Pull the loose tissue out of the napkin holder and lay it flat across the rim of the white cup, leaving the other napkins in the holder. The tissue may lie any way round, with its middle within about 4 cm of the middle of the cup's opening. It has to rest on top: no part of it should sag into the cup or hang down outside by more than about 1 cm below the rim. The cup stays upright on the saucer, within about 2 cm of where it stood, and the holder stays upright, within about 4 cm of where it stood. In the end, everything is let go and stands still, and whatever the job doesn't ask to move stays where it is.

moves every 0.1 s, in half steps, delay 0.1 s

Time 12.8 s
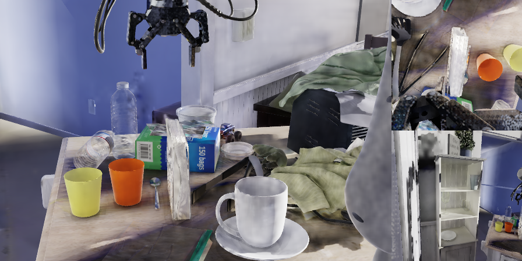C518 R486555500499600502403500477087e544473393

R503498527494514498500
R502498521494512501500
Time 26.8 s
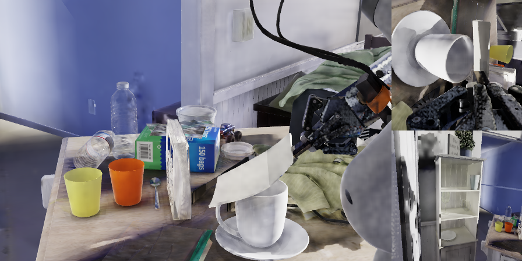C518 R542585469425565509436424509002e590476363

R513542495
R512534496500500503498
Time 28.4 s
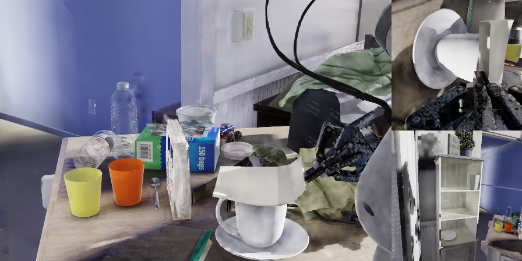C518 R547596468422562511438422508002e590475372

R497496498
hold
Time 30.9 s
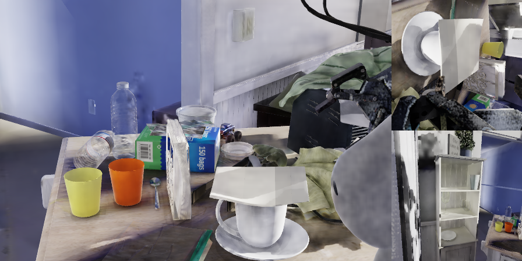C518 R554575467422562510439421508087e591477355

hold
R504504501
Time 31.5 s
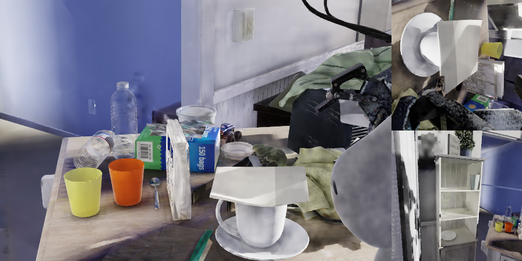C518 R554575467422561510439421508087e591477355

R502502504
hold
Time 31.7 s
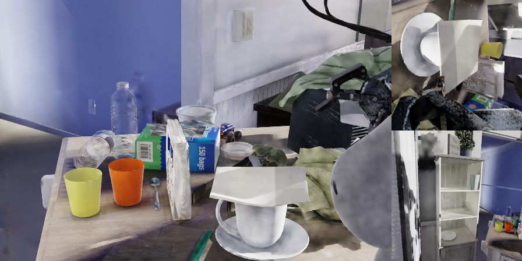C518 R554575467422561510439421508087e591477355

hold
hold
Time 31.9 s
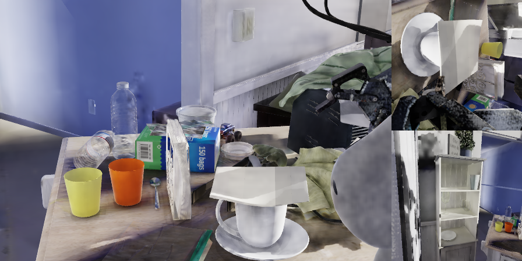C518 R554575467421561510439421508087e591477355

hold
hold
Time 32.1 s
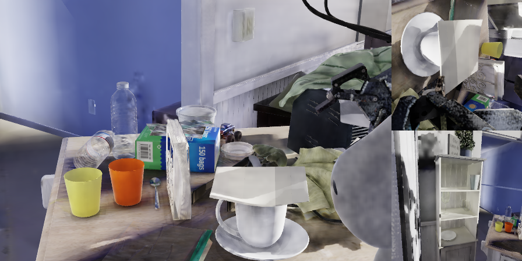C518 R554575467422561510439421508087e591477355

hold
hold
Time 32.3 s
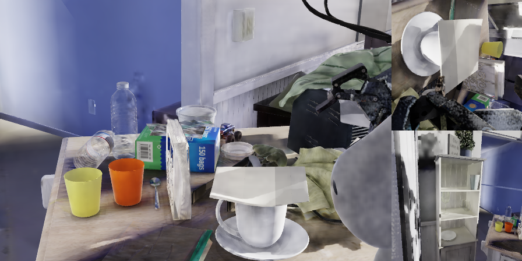C518 R554575467422561510439421508087e591477355

done
